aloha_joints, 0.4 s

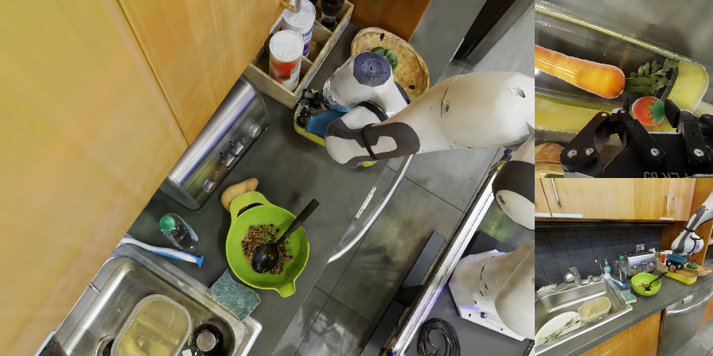R joints -15 18 -1 -137 6 169 48, 540 -157 42, 22 -5 -97, 92 35 19, 52. Camera 407 307 1194, 13 -21 -97, -85 -53 0
[-0.253, 0.310, -0.023, -2.384, 0.108, 2.941, 0.830, 0.60]

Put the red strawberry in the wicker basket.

[-0.284, 0.346, 0.007, -2.351, 0.145, 2.950, 0.790, 0.60]
